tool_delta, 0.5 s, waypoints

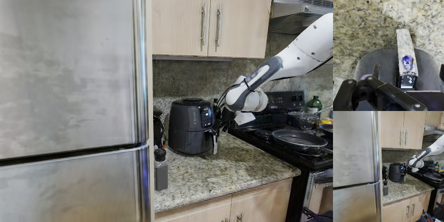R 292 329 908, -24 92 32, -80 0 -60, 88. Camera 497, 0 22 98, 100 0 0

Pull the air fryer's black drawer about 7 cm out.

R489502551500500500500
